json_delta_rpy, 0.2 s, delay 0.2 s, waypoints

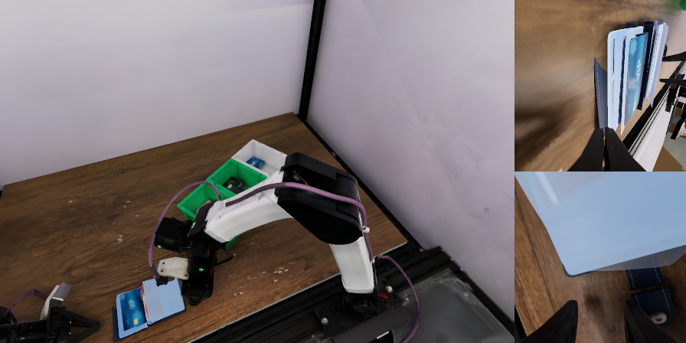R 175 38 18, -14 31 -94, 93 -29 -24, 31. L 189 259 30, -1 -82 -58, 1 -58 82, 0. Camera -117 0 707, 64 -27 -72, -39 -92 0

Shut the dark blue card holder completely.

{"right": {"position": {"x": 25.0, "y": 3.2, "z": 21.2}, "rotation": {"roll": 0.2, "pitch": -14.3, "yaw": 17.6}, "grip": 0.43}, "left": {"position": {"x": -0.3, "y": -0.8, "z": 1.0}, "rotation": {"roll": 0.2, "pitch": 0.4, "yaw": 0.7}}}
